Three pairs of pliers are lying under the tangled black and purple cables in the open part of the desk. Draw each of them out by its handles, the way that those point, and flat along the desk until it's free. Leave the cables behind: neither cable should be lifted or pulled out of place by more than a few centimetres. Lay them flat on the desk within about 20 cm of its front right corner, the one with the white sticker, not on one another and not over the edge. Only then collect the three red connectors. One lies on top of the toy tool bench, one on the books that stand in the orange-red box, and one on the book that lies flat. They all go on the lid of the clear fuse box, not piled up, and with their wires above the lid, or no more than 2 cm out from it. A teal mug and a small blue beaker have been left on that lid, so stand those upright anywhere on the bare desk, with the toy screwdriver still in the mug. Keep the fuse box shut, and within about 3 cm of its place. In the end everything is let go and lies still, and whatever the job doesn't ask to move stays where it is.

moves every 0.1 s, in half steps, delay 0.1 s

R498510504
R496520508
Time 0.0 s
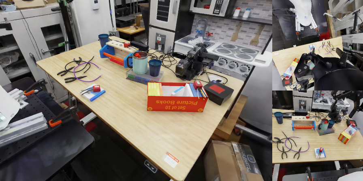C539 R422509402467594507443474578089e359437314

R493542518500502498500
R489560528
R481588543500504494500
R474610553500506492500
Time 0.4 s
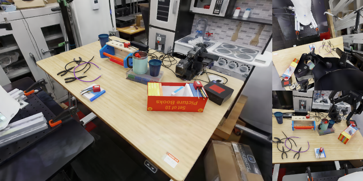C539 R422514404468594506443475578089e359437315

R468634561498510490500
R464650565498512488500
R464658567496514486495
R464662569496514484495
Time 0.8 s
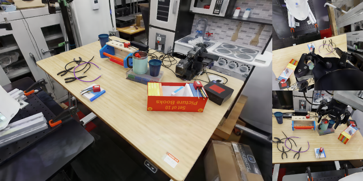C539 R418533413473596507444479580088e362435320

R466662569494514484490
R466662571494514484494
R468662573494514486489
R468666575494516486494
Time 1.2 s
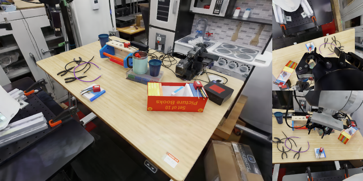C539 R413557422484598506447486583077e369431332

R466668575494516488490
R464672577494514488495
R464672579492512488500
R464674585494512490500
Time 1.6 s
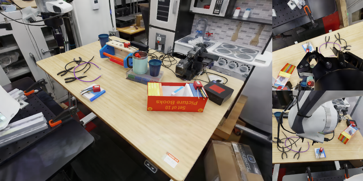C539 R408580431494600504451494587066e382431355

R466664585496512494500
R470658579496512496500
R480634567496510498500
R488610558496508496500
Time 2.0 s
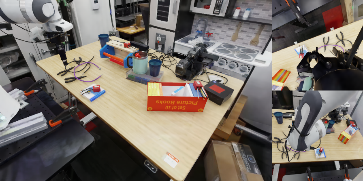C539 R402601440498600501454498589066e396440381

R495580548498506496500
R501558540500506496500
R505534528
R507518520
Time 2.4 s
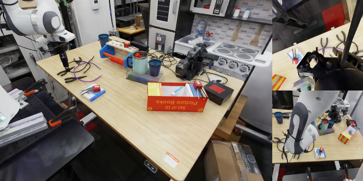C539 R400614445498600499457500590066e396450395

R508506514
R506500510
R506498510
R504498508
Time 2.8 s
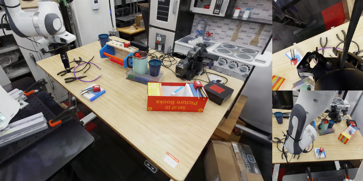C539 R400615446499600499457500590066e396451397

R504500506
R502500504
hold
hold
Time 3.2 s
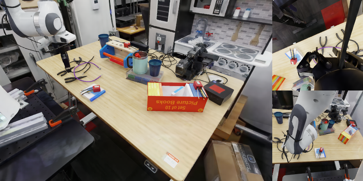C539 R401615447500600500458500591066e396451397

hold
R494510498
R490520494
R478540491
R470554487
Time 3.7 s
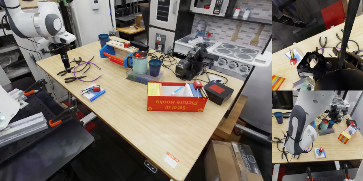C539 R400616447500600500458500591066e395452398

R472564487
R478566491
R490560496
R498552502
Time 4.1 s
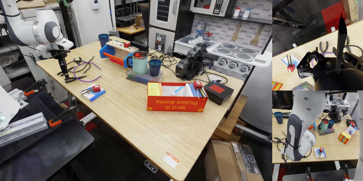C539 R396624445499600500457500590066e393458404

R502540504
R502532506
R502524504
R500520504
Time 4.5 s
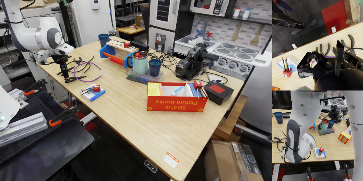C539 R395631445500600500457500590066e393463408

R500512502
R500506502
hold
hold
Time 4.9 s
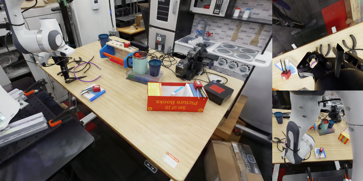C539 R396633445500600500457500590066e393465410

hold
hold
R500500500500500500460
R500500500500500500460
R500500500500498500460
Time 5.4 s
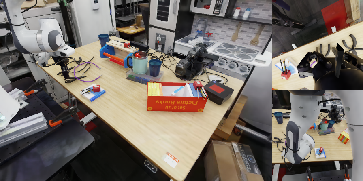C539 R396633445500600500458500591059e393465410

R500500498500498500460
R500500498500498500460
R500500498500498500460
R500500498500498500460
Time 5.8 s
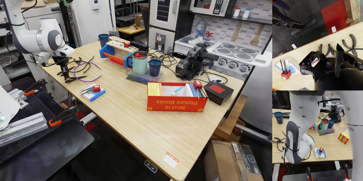C539 R396633445500600500458500591046e392465410

hold
hold
hold
hold
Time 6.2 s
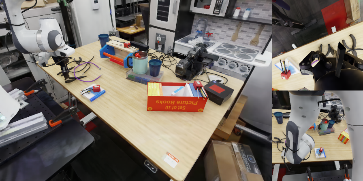C539 R396633445500600500457500590046e392465410

R492494494
R484486490
R469486483
R457486477
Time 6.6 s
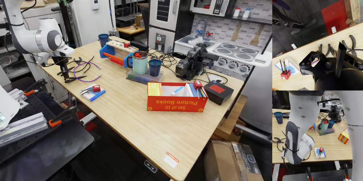C539 R395633445500600500457500590046e391465410

R439486468
R427486460
R421484456
R423484456
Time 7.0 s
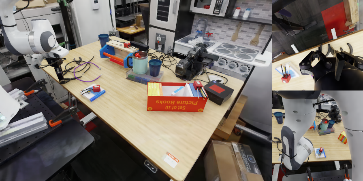C539 R386633442499600501455499589046e386465410

R437482462
R451480467
R481470479
R506458488
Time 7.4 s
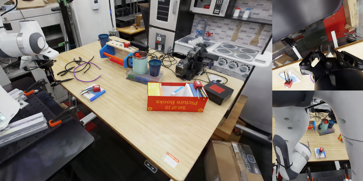C539 R376633436500600500455500589046e378464410

R528442497500506500490
R540430501
R538430499
R536434495
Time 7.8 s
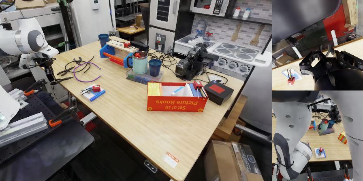C539 R379629437500600501457499590046e379461408

R524448491
R512462490
R504472488
R500480490
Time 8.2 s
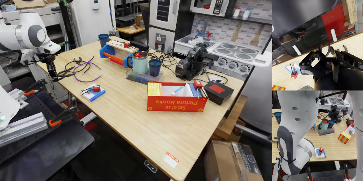C539 R383624437500600502458499591046e382457404

R498482490
R500482492
R500482496
R500484498
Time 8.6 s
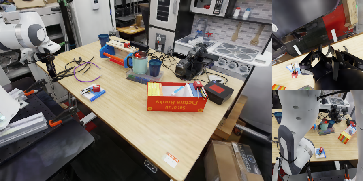C539 R383623436500600500456500590046e382456403

R498490498
R496496498
R496502498
R496504500
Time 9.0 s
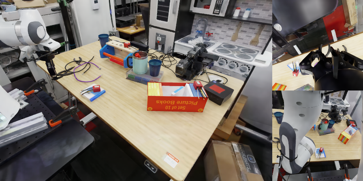C539 R383621436500600500456500590046e383454401

R498506502
R500506502
R500506502
R500506502
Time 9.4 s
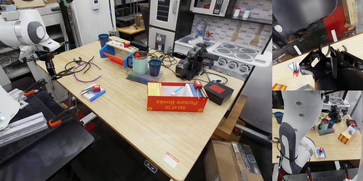C539 R383621436500600500457500590046e383453401

R500506502
R500504502
R500504502
R508502496
R518498489
R537490475
R557480462
R586468441
R606454427
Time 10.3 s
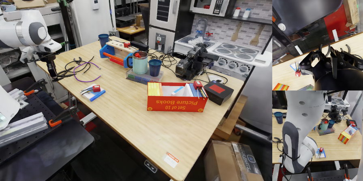C539 R387621432500600498458502591046e386453400

R627452410
R639452400506498500490
R645458392506498500490
R645466390506498500490
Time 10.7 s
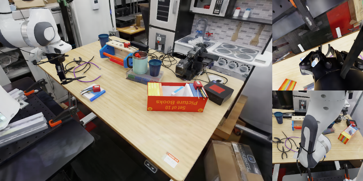C539 R406618420500600497459503591046e397450394

R643472392506496500490
R641478394506496500490
R641482398506496500490
R643484398508498500490
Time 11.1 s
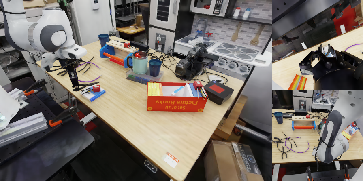C539 R427616403499600497460503592046e411448384

R647486400506498498490
R653488401506496498490
R653492403504496498490
R653498405
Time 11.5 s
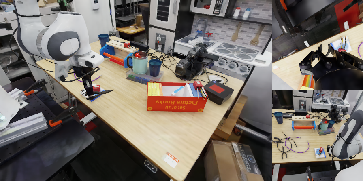C539 R449615386499600499461501592046e425448370

R655502407
R655508409
R656518413
R656524415502496500490
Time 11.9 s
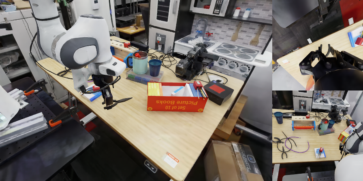C539 R471614370500600499462501592046e434449352

R658532419
R658536421
R660540425
R662542427
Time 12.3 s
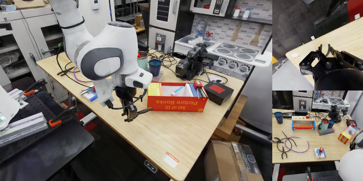C539 R493616355501600498462502592046e440455339

R656544431
R650546438506498502490
R631546450506498502490
R615546461506498502490
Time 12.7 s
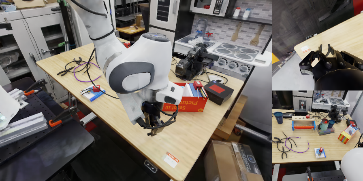C539 R515620342500600498462502593046e447464330

R591544473506498502490
R575542482506498502490
R558540492506496502490
R546538497506496500490
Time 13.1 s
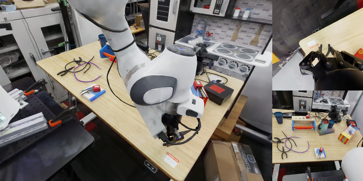C539 R527625335500600498463502593046e452473326

R532536503506496500490
R522534507
R514528508
R510524508
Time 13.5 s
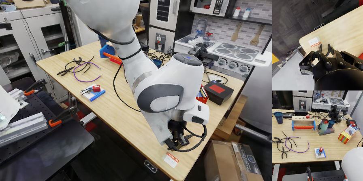C539 R531630334500600498463502593046e454479325

R510516508
R508510508
R508506508
R508504508
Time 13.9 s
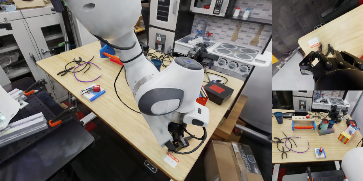C539 R531632334500600499463501593046e455481325

R508504508
R506504508
R506504508
R504504508
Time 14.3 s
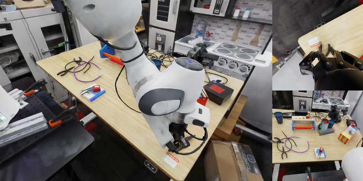C539 R532632334500600500462500593046e455481325

R502502506
R502502504
hold
hold
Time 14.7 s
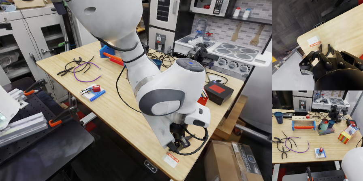C539 R532632335500600501461499592046e455481325

hold
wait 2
R498500500498500500514
R498500500498500500513
R498500498498500500513
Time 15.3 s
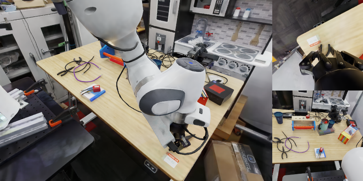C539 R532632335500600501461499592049e455482325

R498500496498502500506
R498500494
R498500496
hold
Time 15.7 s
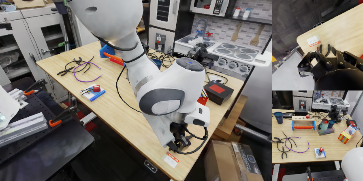C539 R532632335500600500461500592059e455482325

hold
hold
hold
hold
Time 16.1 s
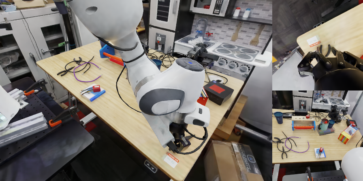C539 R532632335500600500462500592059e455482325

R500486500
R498476500
R482462515
R465452527500498500500
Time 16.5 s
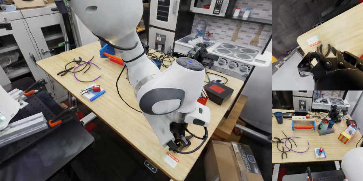C539 R533632335500600500462500593059e455481326

R430448556500494502500
R402448577502492502500
R375450600502490500500
R355450610500488500500
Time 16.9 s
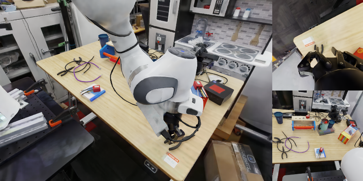C539 R526627343500600500460500592059e453474329

R343452613500484500500
R339450611498482500500
R339452609498480498500
R341454607498480498500
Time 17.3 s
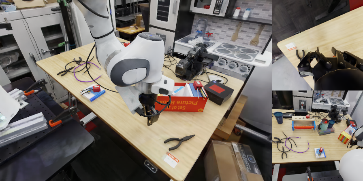C539 R506623362499600501454499589059e448464339

R343458607498478498500
R345462607498478498500
R349466606500478498500
R351470608500478498500
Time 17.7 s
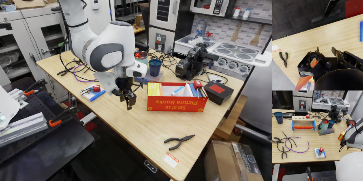C539 R484620380499600500445499584059e441457353

R351474608500476498500
R353476608500476498500
R355478608500474498505
R357480608502474498505
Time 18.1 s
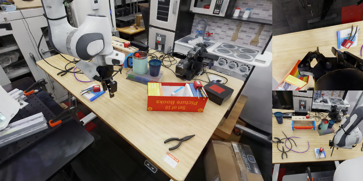C539 R463618398499600499436500577059e433453368

R359480608502476498506
R361482608502476498500
R361482608500476498500
R363484608500478498500
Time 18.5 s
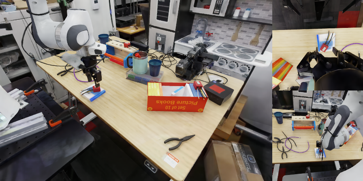C539 R441617416499600500427500568065e421451381

R363486608500478498500
R365486610500480500500
R367488612498480500500
R369490614498480500500
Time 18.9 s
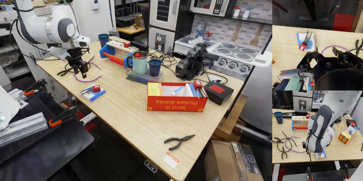C539 R420616434500600501420499560065e409451391

R369494616496482500500
R369498616496484500500
R375504610496486500500
R383510603496488500500
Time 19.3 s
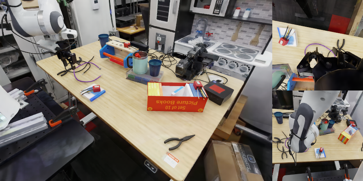C539 R400613451500600502415499552065e399451396

R404514585496490500500
R422516572496492500500
R445516552496494500500
R459514539496496502500
